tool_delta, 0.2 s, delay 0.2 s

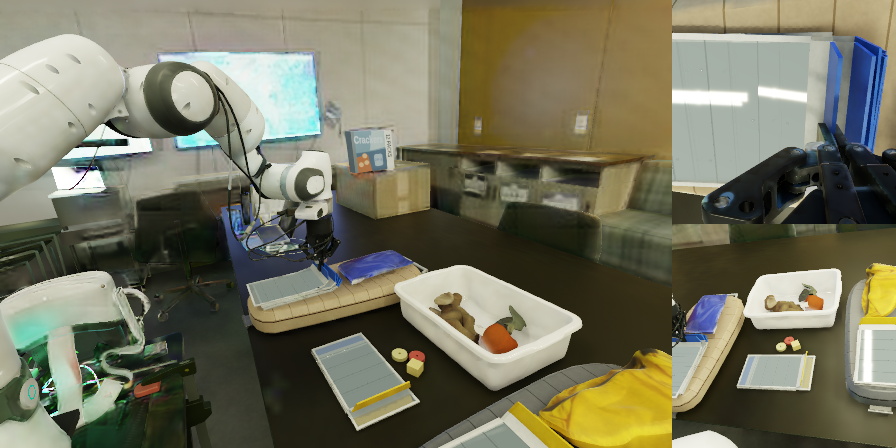R -75 419 929, -4 100 -1, 92 4 40, 4. Camera 546, -2 29 96, 100 7 0

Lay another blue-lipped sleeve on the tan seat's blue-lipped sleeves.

R501518510496498498497
